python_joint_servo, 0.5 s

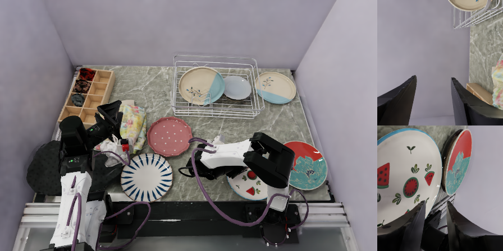R joints 63 110 59 -83 50 55, 167 -213 87, 50 -73 -47, 18 -45 88, 31. L joints 10 40 30 -3 54 93, 282 240 277, 70 -70 -12, -17 0 -99, 50. Camera -187 50 964, 51 -4 -86, -1 -100 4
right.servo_j([1.103, 1.912, 1.032, -1.443, 0.874, 0.969])
right.gripper.move(0.031)
left.servo_j([0.167, 0.700, 0.530, -0.049, 0.944, 1.624])
left.gripper.move(0.050)

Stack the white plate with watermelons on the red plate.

right.servo_j([1.671, 1.886, 1.040, -1.422, 0.795, 1.136])
right.gripper.move(0.032)
